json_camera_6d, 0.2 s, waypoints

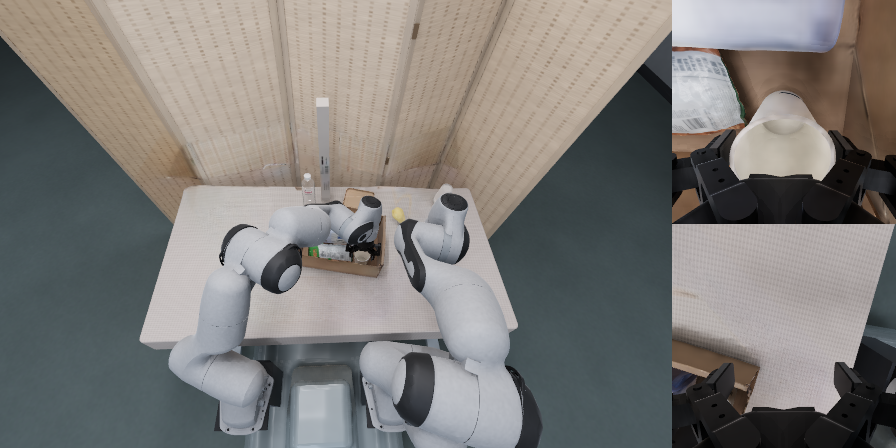R 299 120 1038, -1 54 84, 21 82 -53, 85. L 108 139 1259, -4 66 75, 99 13 -7, 77. Camera 1197, 1 -54 -84
{"right": {"position": [0.299, 0.120, 1.038], "rotation": [0.977, -0.174, 0.126, 0.215, 0.822, -0.528], "gripper": 0.085}, "left": {"position": [0.108, 0.139, 1.259], "rotation": [0.145, -0.742, 0.654, 0.989, 0.134, -0.067], "gripper": 0.077}}

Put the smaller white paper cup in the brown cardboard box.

{"right": {"position": [0.299, 0.120, 1.038], "rotation": [0.977, -0.175, 0.125, 0.215, 0.821, -0.529], "gripper": 0.085}, "left": {"position": [0.108, 0.124, 1.234], "rotation": [0.144, -0.743, 0.654, 0.989, 0.133, -0.067], "gripper": 0.077}}
